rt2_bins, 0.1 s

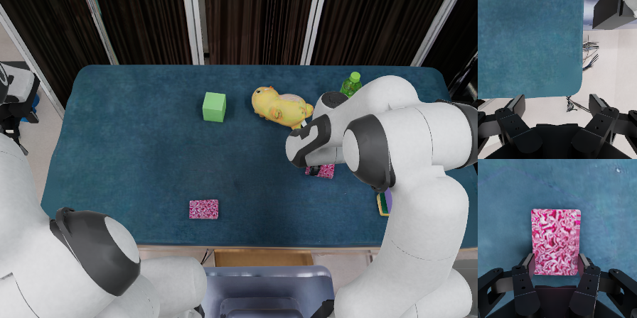R 481 -159 23, 0 0 -100, -99 17 0, 53. L 314 548 389, -1 -4 -100, -100 -2 1, 80. Camera -165 51 1151, 50 2 -87, 5 -100 0

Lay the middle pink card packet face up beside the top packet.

0 126 131 138 134 128 128 134 129 119 125 120 128 128 15
